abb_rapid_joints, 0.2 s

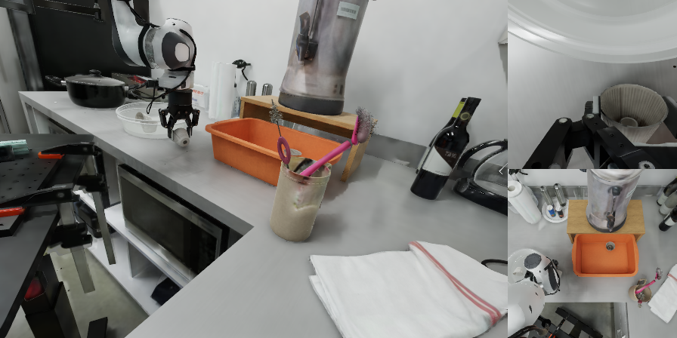R joints 16 33 13 -131 -27 162 125, 435 276 31, 0 0 -100, 96 29 0, 61. Camera 318 -512 299, 43 80 -42, 90 -41 14
MoveAbsJ [15.6,32.9,13.0,-130.7,-26.9,162.0,125.1], vmax, fine, tool0;
g_MoveTo 61.0;

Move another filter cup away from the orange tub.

MoveAbsJ [11.1,27.3,18.0,-132.9,-23.7,157.0,117.8], vmax, fine, tool0;
g_MoveTo 20.6;
